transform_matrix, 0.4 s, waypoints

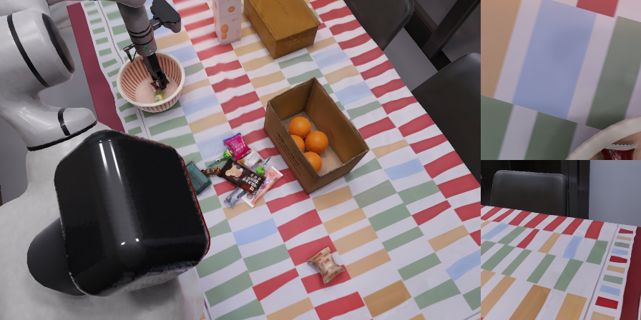R 335 -401 150, 74 35 -57, 41 -91 -2, 62. L 132 556 27, 0 0 -100, 28 -96 0, 37. Camera 130 -93 829, 15 36 -92, 92 -38 0
right matrix: 0.530 0.412 0.741 0.335 0.218 -0.911 0.351 -0.401 0.819 -0.025 -0.573 0.150; gripper: 0.062
left matrix: 0.959 0.284 -0.003 0.132 0.284 -0.959 -0.002 0.556 -0.003 0.002 -1.000 0.027; gripper: 0.037

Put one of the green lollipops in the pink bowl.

left matrix: 0.963 0.269 -0.022 0.159 0.269 -0.963 0.020 0.515 -0.015 -0.025 -1.000 0.101
